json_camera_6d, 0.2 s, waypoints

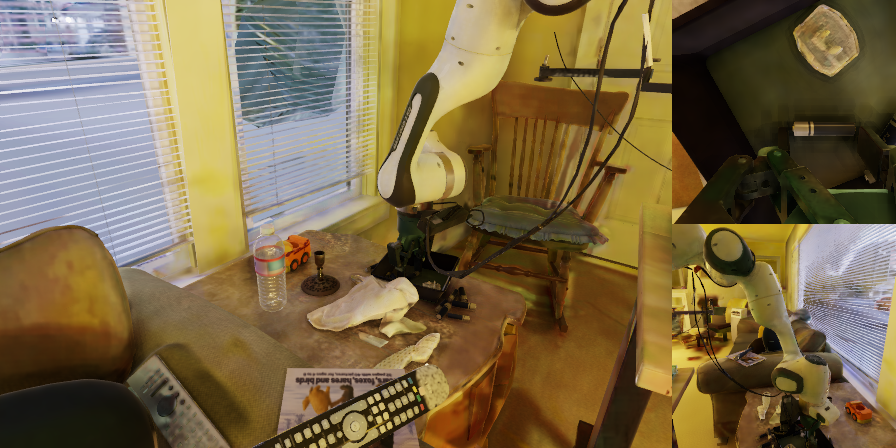R 181 117 1036, 1 92 40, -78 26 -57, 55. Camera 544, -1 -91 -40
{"arm": {"position": [0.181, 0.117, 1.036], "rotation": [0.622, 0.306, -0.721, -0.783, 0.260, -0.566], "gripper": 0.055}}

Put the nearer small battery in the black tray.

{"arm": {"position": [0.183, 0.116, 1.035], "rotation": [0.622, 0.305, -0.721, -0.783, 0.262, -0.564], "gripper": 0.054}}
